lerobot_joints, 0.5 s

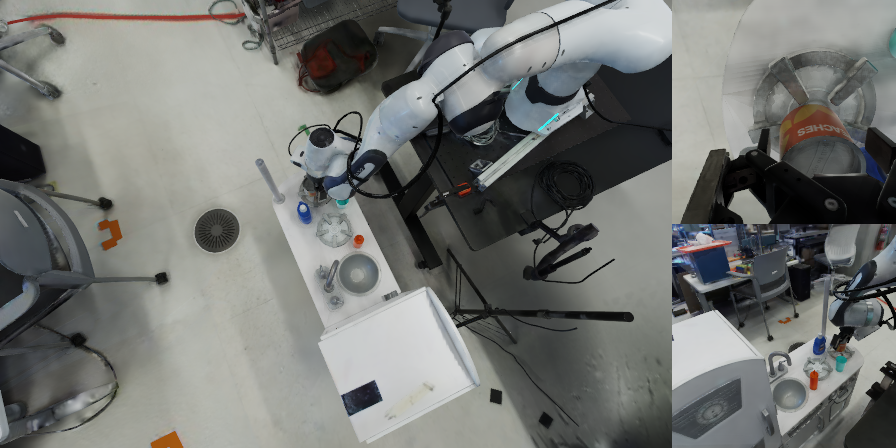R joints 1 89 -13 -68 41 161 -37, 647 -126 48, 13 1 -99, 2 100 2, 87. Camera 742 315 1256, -9 -22 -97, -93 38 0
{"j1.pos": 0.8, "j2.pos": 89.1, "j3.pos": -12.6, "j4.pos": -68.2, "j5.pos": 41.2, "j6.pos": 161.1, "j7.pos": -36.6, "grip.pos": 100}

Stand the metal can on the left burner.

{"j1.pos": 0.7, "j2.pos": 90.8, "j3.pos": -13.0, "j4.pos": -65.8, "j5.pos": 40.3, "j6.pos": 161.3, "j7.pos": -35.4, "grip.pos": 50}
